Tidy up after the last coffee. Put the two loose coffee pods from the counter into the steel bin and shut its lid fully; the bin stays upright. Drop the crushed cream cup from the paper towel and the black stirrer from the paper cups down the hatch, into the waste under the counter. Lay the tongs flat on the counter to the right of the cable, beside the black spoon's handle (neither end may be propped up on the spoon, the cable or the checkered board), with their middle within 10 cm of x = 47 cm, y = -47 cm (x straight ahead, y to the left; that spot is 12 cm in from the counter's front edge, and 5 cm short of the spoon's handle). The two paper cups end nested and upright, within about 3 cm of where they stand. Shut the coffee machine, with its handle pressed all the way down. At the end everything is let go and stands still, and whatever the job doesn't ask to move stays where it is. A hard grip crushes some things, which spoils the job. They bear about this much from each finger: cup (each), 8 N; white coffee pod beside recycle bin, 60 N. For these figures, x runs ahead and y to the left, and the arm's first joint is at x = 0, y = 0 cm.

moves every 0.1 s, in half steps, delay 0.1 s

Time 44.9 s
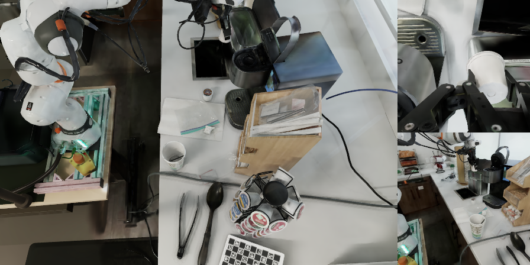C563 R527680442522597504485499599037e407613383

R567502577e597574548
R569502576498500504500
R569504576
R571508575497500502500
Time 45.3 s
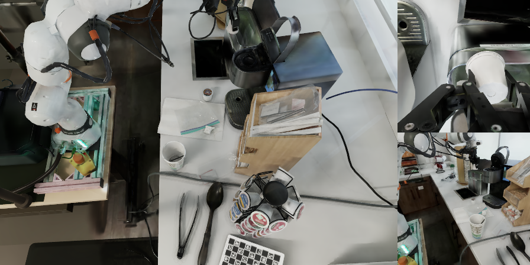C563 R535680454521598506483498598037e419622389

R569526567
R567544560495502503500
R557566543496502505500
R549580529496502505500
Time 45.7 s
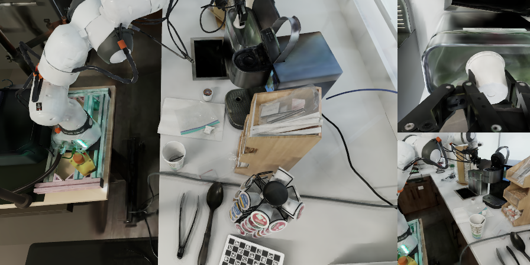C563 R543684465520598505481498598037e430634397

R540590514
R532590503
R529586497496502500500
R527584498e515538514
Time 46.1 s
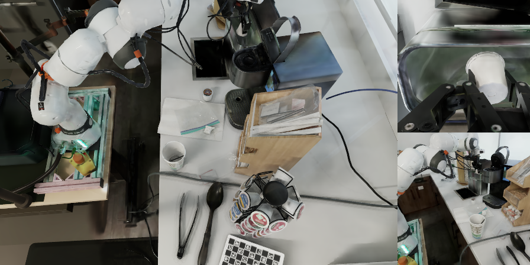C563 R548699468516599506482497598037e436645402

R525584499
R523588500495500496500
R518586503
R514578501
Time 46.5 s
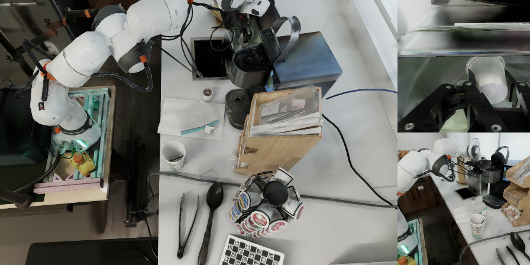C563 R551712468516599506482497598037e439650403

R512564497494500497500
R511550496494500497500
R510540497494500497500
R510530497494500494500
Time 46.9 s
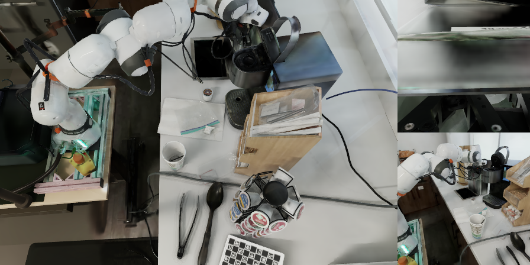C563 R553723469515599506483497598037e441655403

R510524497494500494500
R509518495494500494500
R506516494493500495500
R506516494493500495500
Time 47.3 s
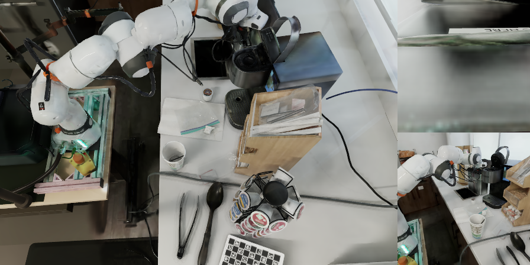C563 R554726469515599506483496598037e441657403

R507518496493500495500
R509520495493500495500
R509516495493500495500
R509508495494500494500
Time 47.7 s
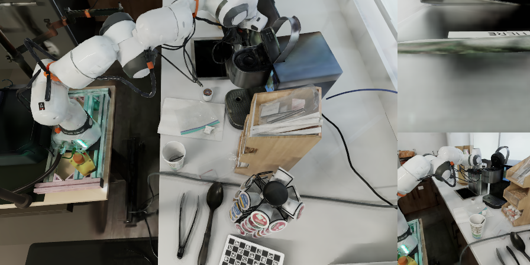C563 R554729469515599506482497598037e441657403

R509502495494500494500
R507498496494500494500
R506498494495500496500
R506498494495500496525
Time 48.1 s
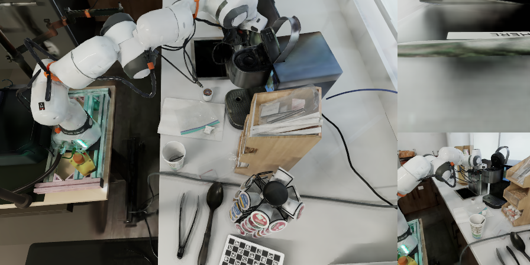C563 R554730469515599506482497598037e442658404

R504498495495500496525
R502498496496500498522
R499498498497502499512
hold
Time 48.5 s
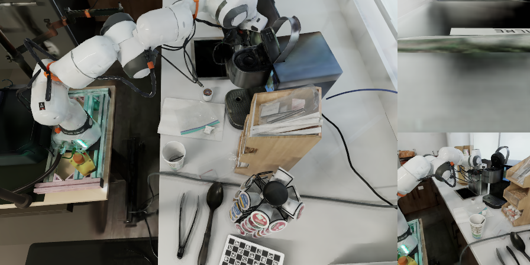C563 R555730469517598504482499598061e442658404

R499496498
R499496498
R499496498
hold
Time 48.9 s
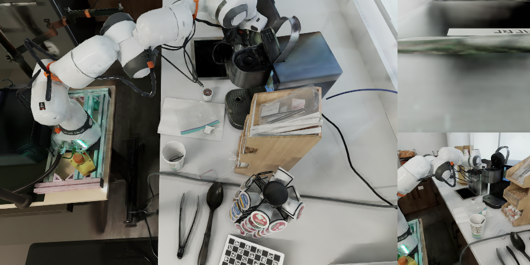C563 R555730469517598504482499598063e441658404

hold
hold
R496500498
R496500498
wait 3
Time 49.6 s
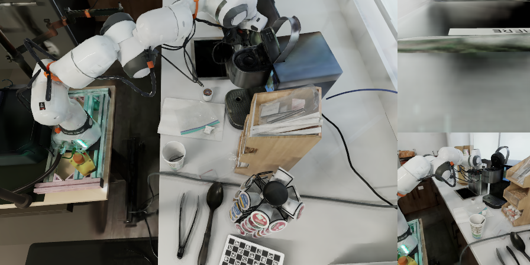C563 R555730468517598503483500599063e441658404

hold
hold
R494472501
R488446500
R486422499
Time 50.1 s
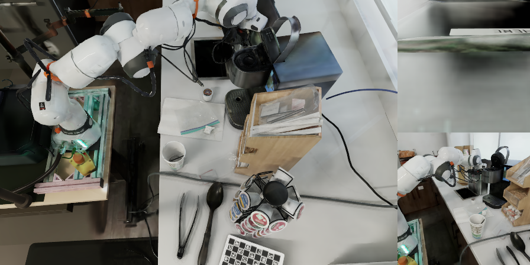C563 R555729468517599503483500599063e441657404

R481406499
R478404501
R474406503
R473410506
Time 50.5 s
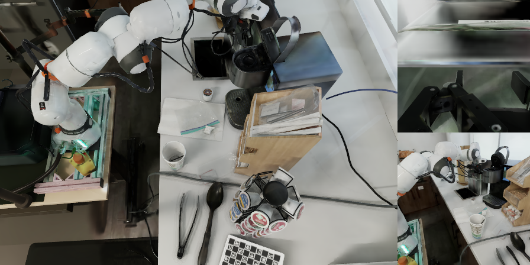C563 R553715467518598501483502599063e439652404

R473412506
R476414507505498501509
R476414507506498499509
R472418500506496499507
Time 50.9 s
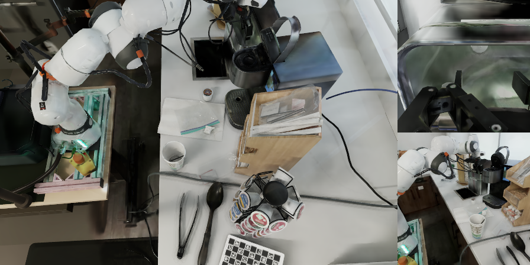C563 R551701467519598501484502599068e436647404

R465422492506496499500
R453444474
R439464454
R431488436502498503500
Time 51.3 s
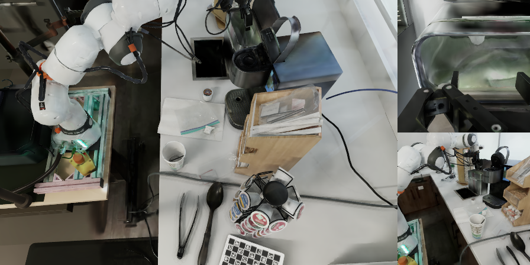C563 R548688465522598502484502599072e433640401

R426504427
R418516423499496503500
R414522423
R411522422
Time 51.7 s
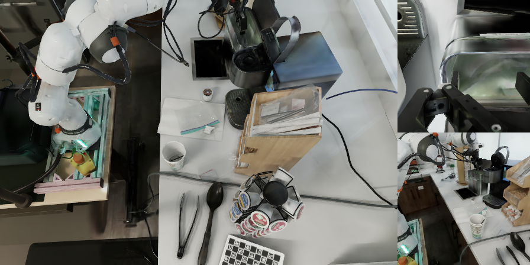C563 R541686455520598501485502599072e425628393

R412520424500494500500
R411518422499494498500
R412518424499494498500
R413522426499494498500
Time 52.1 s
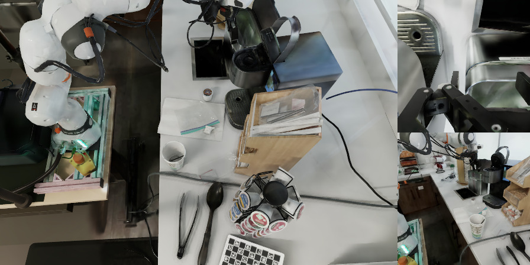C563 R532688444519598500485503599072e415618386

R417526428499494498500
R421536430501492497500
R425544435501492497500
R431558441501492497500
